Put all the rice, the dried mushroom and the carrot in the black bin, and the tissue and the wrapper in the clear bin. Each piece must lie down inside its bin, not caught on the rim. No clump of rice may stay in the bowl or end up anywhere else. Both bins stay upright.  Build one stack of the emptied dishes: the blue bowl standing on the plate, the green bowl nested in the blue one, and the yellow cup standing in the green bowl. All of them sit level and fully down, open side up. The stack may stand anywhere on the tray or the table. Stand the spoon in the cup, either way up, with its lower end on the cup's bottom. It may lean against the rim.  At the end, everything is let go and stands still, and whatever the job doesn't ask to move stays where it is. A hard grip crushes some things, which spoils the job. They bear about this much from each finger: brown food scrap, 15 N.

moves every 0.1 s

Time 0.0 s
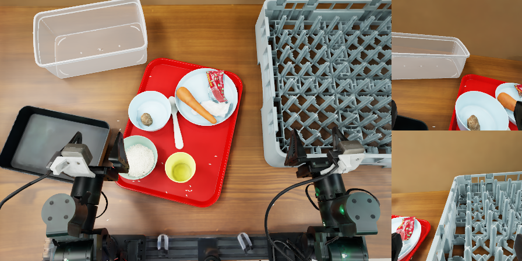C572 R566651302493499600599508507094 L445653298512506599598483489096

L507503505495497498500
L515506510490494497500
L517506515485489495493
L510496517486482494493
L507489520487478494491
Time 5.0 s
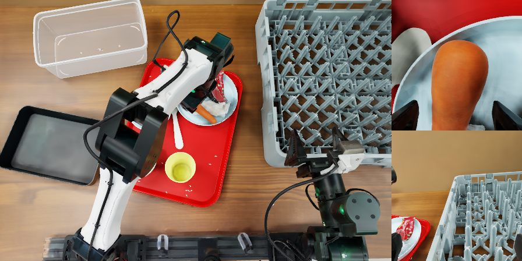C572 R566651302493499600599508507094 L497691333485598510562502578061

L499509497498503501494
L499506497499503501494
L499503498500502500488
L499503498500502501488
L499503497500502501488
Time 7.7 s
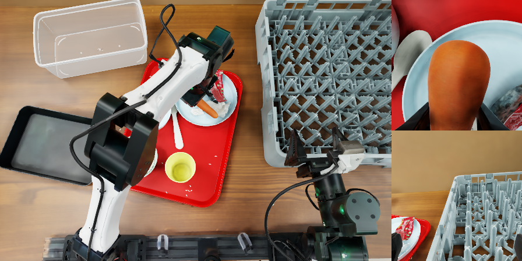C572 R566651302493499600599508507094 L497683334489598517564494577035

L504482507505499497500
L504486506504500498500
L503492505503500498500
L501497503
L499500500
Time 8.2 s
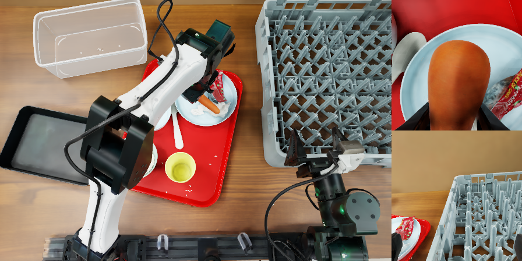C572 R566651302493499600599508507094 L498679335491597521564489576035

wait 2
L487496495500497501500
L473491490500495502500
L461488486501493503500
L455490486501491504500
L454493486500491505500
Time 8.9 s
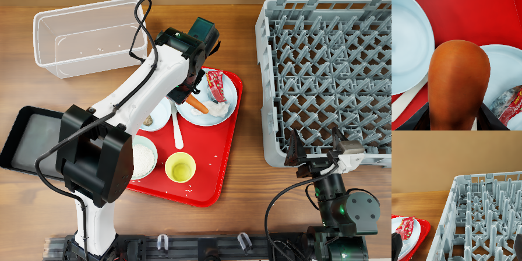C572 R566651302493499600599508507094 L488672331489597523559488580035

L456495485500492505500
L456496484500492505500
L456495484500492505500
L456495485500492504500
L456496484499492504500
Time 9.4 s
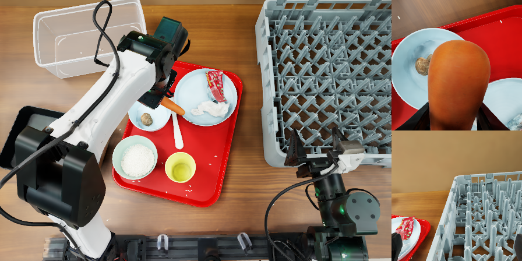C572 R566651302493499600599508507094 L472666326483596524550487586035

L456496483499492505500
L457497482499493505500
L456498480498493506500
L455499479497494506500
L456499479497494506500
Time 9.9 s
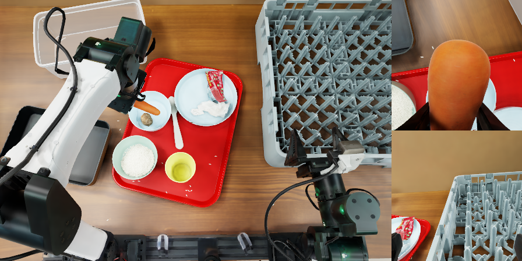C572 R566651302493499600599508507094 L456660322478594526539484591035

L456500478496495505500
L457500477496495505500
L457501477496495505500
L458501476496495505500
L458501476495495505500
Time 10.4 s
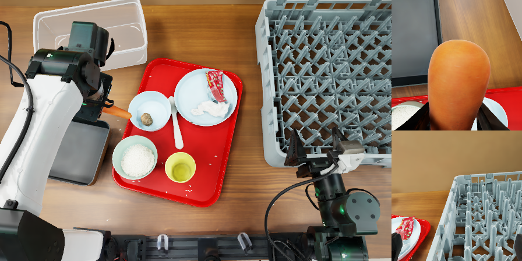C572 R566651302493499600599508507094 L439655315472592526529482594035

L459502476495495505500
L458506476495495505500
L458510475495494505500
L459512476495494505500
L465524481495497504500
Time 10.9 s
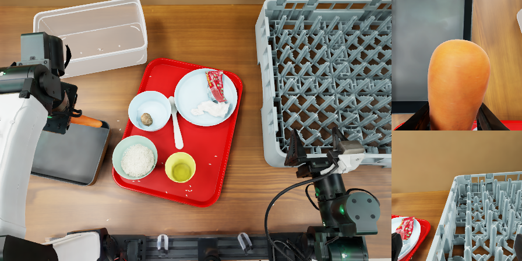C572 R566651302493499600599508507094 L423653307465591523518482597035

L469535484495499503500
L475543484493501502500
L483548487493502501500
L490551490494502500500
L494554490493502500500
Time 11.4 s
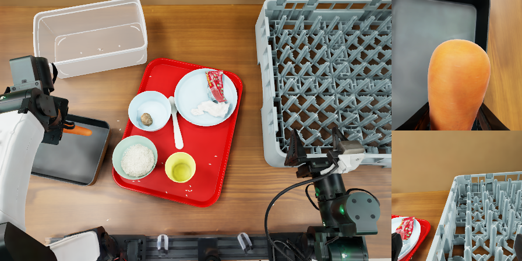C572 R566651302493499600599508507094 L414666306461589525517480597035

L496557490492502499500
L497558489491502498500
L498554488491502498500
L499547488491502498500
L500542489492502498500
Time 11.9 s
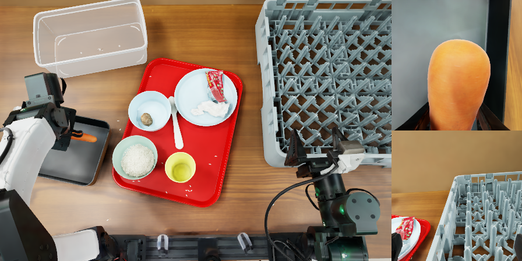C572 R566651302493499600599508507094 L412680306461589525517481597035

L500538488492501498500
L501535487492501498500
L501531487493501498500
L501526488493501498500
L499519492493501498500
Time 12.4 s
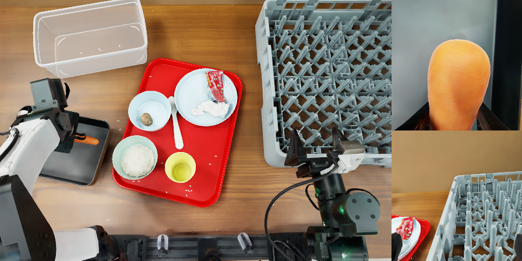C572 R566651302493499600599508507094 L411686306461589524517482597035

L498512497493501498500
L498511497494501498524
L498509499495501498524
L499510498495501498515
L500512496495502498500
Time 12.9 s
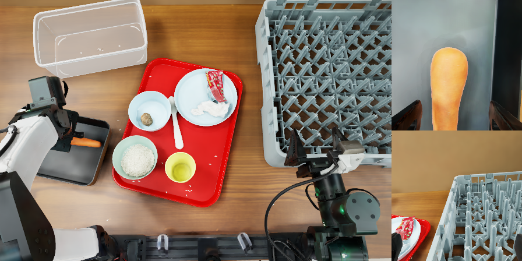C572 R566651302493499600599508507094 L411685306461589523517483597055

L500513496495502498500
L501514495495501498500
L501511496496501498500
L501507498
L501504499
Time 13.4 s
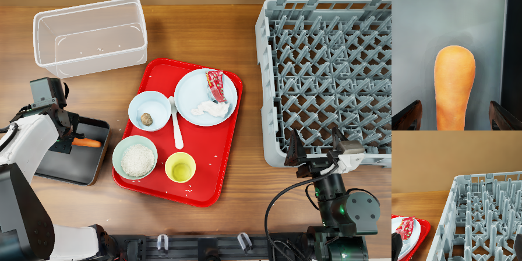C572 R566651302493499600599508507094 L411688305462591519518487597056

L501502499
hold
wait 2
L498482500506501502500
L496464501512502504500
L509462495510509505500
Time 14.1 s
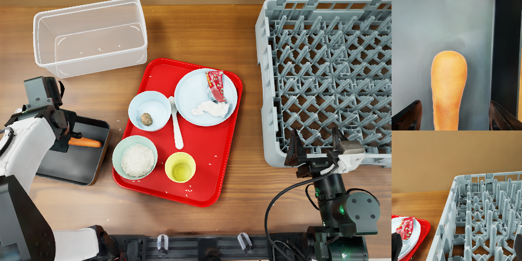C572 R566651302493499600599508507094 L410682306461588527520480596056

L525472485504516504500
L524492483498514502500
L531498492497514501500
L537497500497514501500
L544495502497515501500
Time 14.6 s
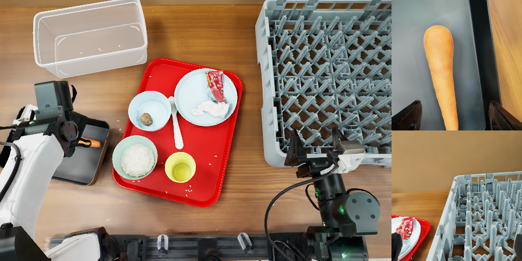C572 R566651302493499600599508507094 L421677304465588533538481590056

L543492504499513502500
L541489507500512503500
L538485509502510503500
L537482513503509503500
L538483513503509503500
